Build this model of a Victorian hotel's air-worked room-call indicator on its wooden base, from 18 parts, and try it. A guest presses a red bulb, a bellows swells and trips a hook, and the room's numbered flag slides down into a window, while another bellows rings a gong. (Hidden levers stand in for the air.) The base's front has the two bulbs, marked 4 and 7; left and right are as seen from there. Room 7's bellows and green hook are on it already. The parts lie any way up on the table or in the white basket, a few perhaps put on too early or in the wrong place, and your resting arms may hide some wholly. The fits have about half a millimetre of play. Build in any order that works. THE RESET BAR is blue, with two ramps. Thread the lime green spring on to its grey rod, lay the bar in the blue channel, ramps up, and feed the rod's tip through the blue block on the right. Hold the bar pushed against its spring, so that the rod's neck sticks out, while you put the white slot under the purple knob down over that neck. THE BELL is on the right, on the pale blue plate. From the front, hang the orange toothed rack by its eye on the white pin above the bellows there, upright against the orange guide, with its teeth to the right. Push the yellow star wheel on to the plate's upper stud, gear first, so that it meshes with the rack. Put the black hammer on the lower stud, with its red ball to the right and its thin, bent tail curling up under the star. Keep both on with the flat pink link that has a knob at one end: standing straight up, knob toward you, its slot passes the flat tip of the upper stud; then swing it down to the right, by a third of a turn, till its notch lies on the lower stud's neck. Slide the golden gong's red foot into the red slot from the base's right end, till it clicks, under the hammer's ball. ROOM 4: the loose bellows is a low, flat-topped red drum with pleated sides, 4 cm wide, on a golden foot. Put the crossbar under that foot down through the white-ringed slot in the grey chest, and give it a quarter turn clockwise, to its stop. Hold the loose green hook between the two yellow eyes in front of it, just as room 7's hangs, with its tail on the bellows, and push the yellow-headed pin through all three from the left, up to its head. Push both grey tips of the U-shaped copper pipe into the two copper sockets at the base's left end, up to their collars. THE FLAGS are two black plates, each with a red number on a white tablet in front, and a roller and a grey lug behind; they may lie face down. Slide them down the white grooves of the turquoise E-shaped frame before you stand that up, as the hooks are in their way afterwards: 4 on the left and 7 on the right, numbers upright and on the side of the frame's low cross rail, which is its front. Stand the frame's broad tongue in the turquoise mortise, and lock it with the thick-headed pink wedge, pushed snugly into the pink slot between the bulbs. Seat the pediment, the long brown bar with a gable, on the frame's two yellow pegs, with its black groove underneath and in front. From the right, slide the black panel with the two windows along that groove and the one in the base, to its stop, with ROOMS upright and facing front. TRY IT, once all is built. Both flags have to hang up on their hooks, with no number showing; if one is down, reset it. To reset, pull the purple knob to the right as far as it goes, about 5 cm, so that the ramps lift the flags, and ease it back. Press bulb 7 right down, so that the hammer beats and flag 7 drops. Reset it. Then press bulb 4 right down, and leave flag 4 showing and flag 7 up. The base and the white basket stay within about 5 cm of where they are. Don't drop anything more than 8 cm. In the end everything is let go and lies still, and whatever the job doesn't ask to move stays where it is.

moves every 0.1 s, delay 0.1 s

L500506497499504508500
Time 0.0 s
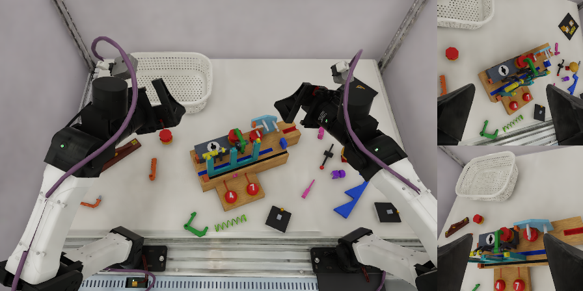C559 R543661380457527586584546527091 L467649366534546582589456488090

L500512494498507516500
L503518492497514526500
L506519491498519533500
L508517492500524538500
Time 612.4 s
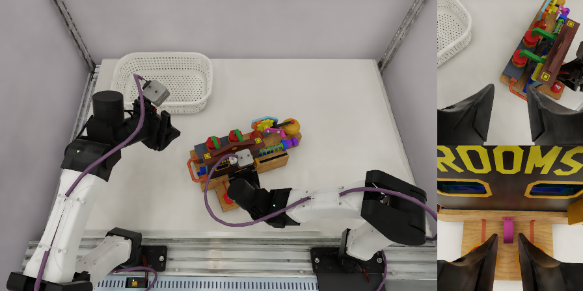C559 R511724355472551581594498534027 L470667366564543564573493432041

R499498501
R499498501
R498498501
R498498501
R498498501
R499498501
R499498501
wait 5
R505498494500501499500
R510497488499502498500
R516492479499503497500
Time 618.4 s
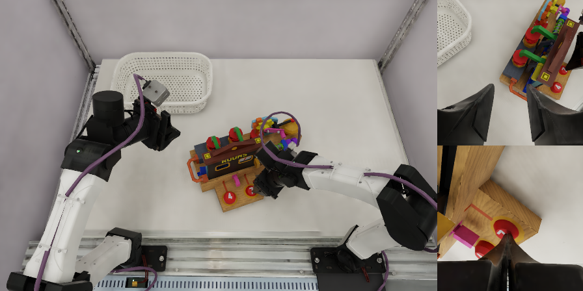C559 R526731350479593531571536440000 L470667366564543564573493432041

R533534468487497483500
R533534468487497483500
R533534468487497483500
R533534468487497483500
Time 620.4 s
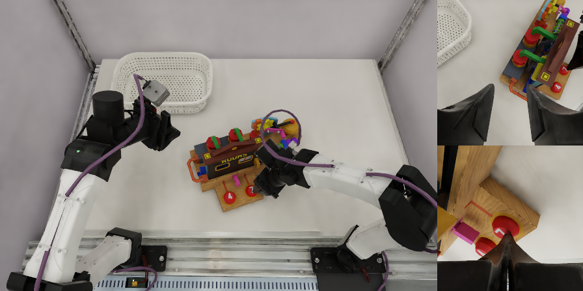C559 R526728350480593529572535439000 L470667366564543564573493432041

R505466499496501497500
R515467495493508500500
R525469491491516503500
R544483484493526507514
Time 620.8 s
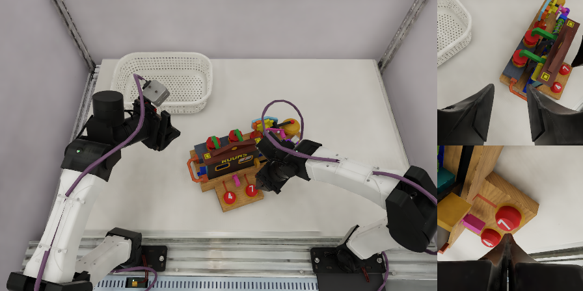C559 R529722350483595525569529434000 L470667366564543564573493432041

R556492479496532510509
R559500487506533515515
R553499503516534518507
R540484531529530518517
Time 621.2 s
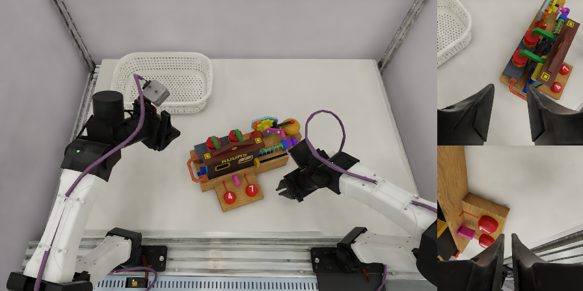C559 R548722345482593532539537416017 L470667366564543564573493432041

R530470552539527516511
R530459567541522503513
R534456573539519491507
R518461576530511485505
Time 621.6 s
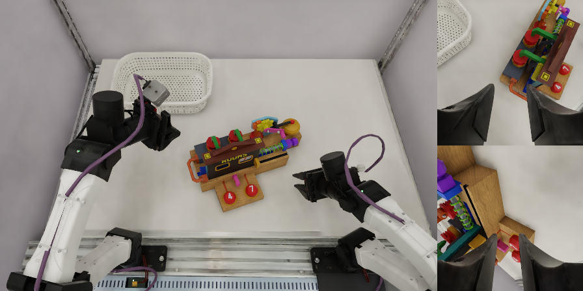C559 R558716357486575565514566426033 L470667366564543564573493432041

R500468577522503483500
R495482566514500487500
R499487556512500491500
R503483536512500496500
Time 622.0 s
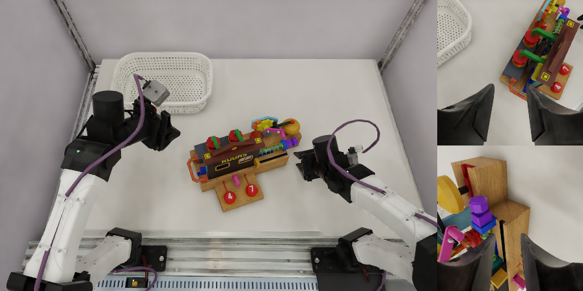C559 R559720373498573568523567429034 L470667366564543564573493432041

R504477526512501497500
R500476519511500498500
R500478516509500498500
R500479514508500498500
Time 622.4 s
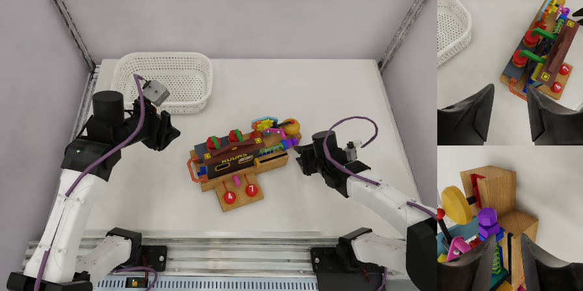C559 R560719376500571571523569431034 L470667366564543564573493432041

R500480513508500498500
R500481512507500499500
R499484510506500500500
R499490505503500500500
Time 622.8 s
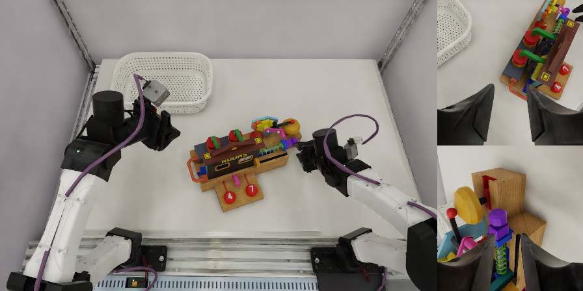C559 R560715379500567574524572435034 L470667366564543564573493432041

R500495502
hold
hold
R500501498
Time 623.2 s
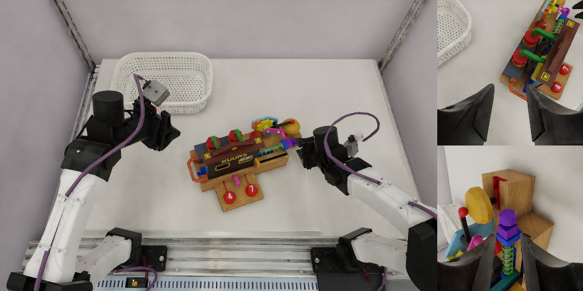C559 R560714380501565576524573436034 L470667366564543564573493432041

R500501498
R500501498
R500501498
R500501498
R500502498
R500502498
R500502499
hold
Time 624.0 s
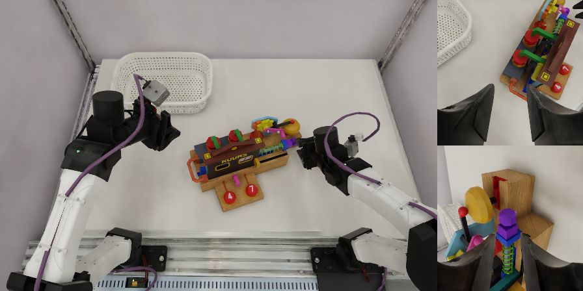C559 R560714380501566575524573436034 L470667366564543564573493432041

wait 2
R499505506
R498508513500501500500
R499510513499502500500
R499508512
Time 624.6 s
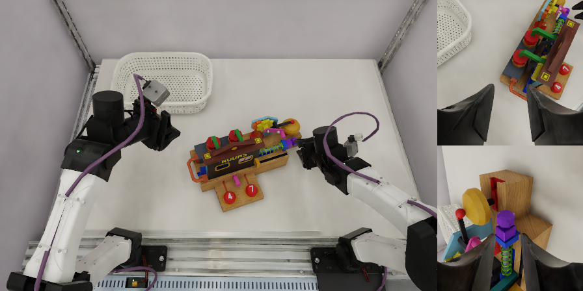C559 R560717381502568574525571434034 L470667366564543564573493432041

R499500510
R498495510504501501500
R498498512503501501500
R499501514
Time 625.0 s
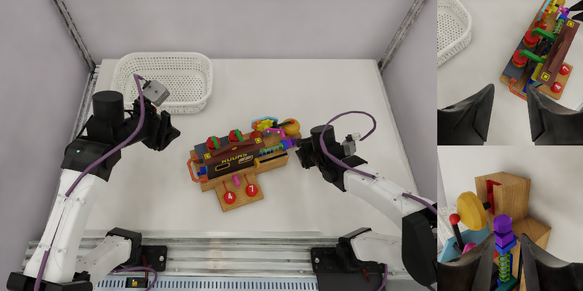C559 R560717382502567574524571434034 L470667366564543564573493432041

R499505515
R500506515
R499505513
R499503510
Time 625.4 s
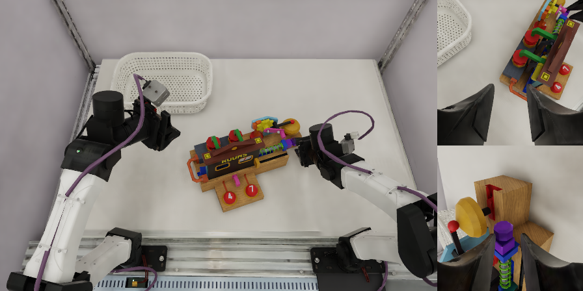C559 R560719384503568574524571434034 L470667366564543564573493432041

R499502507
R499502506
R499503504
R499503504
